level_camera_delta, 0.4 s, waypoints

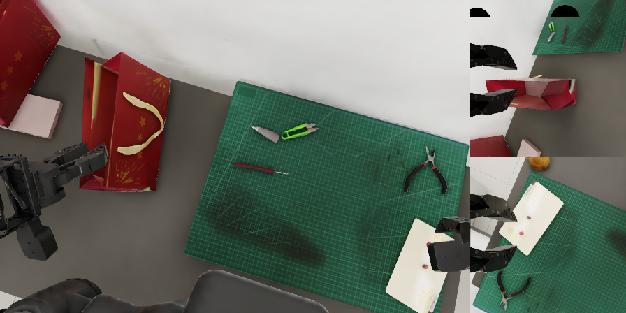R 447 915 19, 0 100 0, -13 0 99, 48. L -269 780 188, 35 76 55, -93 33 13, 40. Camera 1016, 0 98 22, 100 0 0

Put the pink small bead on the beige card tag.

done
